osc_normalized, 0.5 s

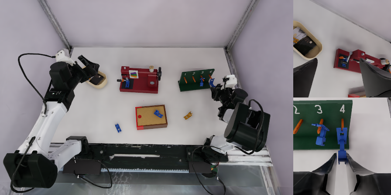R 343 -384 95, 96 14 -26, 14 -99 0, 14. L 344 272 259, 95 -9 -30, 8 -86 51, 82. Camera -147 -22 874, 48 2 -88, 2 -100 -1

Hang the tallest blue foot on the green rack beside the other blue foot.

[0.036, 0.004, -0.012, 0.000, 0.000, 0.000, 1.00, 0.000, 0.000, 0.000, 0.000, 0.000, 0.000, -1.00]
